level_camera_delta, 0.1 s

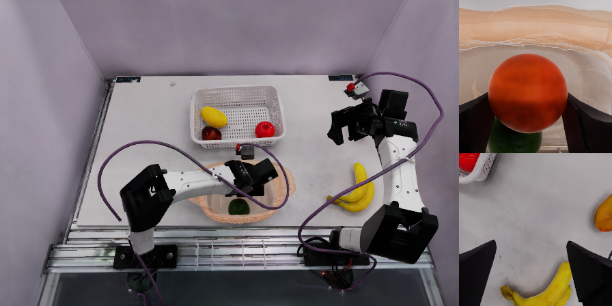R 338 742 516, -33 65 69, 91 1 42, 84. L 32 904 383, 2 86 51, 100 -3 1, 73. Camera 959, -2 86 50, 100 2 0

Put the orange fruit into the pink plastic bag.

R500500500500500500501 L492518500497500504511
